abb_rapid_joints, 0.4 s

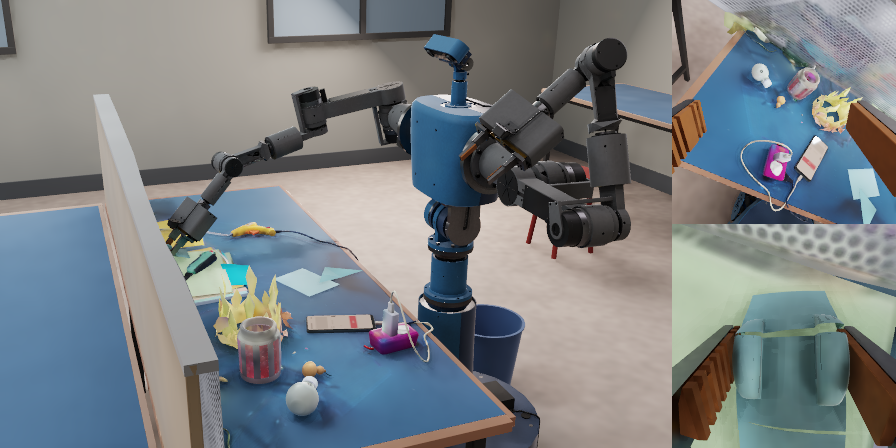R joints -13 78 -23 90 32 -7, 717 -304 44, 69 15 -71, 26 -96 4, 39. L joints -92 -2 -113 74 -126 123, 226 490 447, 80 1 -60, 31 -86 41, 68. Camera 950 1675 828, -32 -88 -34, -94 35 0
T_ROB_R: MoveAbsJ [-13.0,77.7,-22.9,90.0,32.5,-6.9], vmax, fine, tool0;
T_ROB_R: g_MoveTo 39.2;
T_ROB_L: MoveAbsJ [-91.8,-1.7,-112.5,74.4,-126.2,123.1], vmax, fine, tool0;
T_ROB_L: g_MoveTo 68.0;

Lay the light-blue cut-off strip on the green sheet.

T_ROB_R: g_MoveTo 53.3;
